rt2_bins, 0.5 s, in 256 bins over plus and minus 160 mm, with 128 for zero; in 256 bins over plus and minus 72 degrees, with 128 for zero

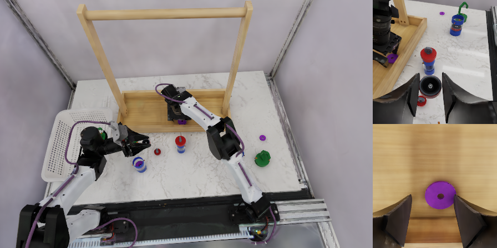R 469 -25 29, 43 -2 -90, -3 -100 0, 62. L 266 109 209, 25 -96 -7, -97 -26 0, 31. Camera -105 -36 965, 50 -2 -87, -6 -100 -1

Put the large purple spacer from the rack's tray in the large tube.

0 128 128 128 128 128 128 70 128 128 128 128 128 128 255
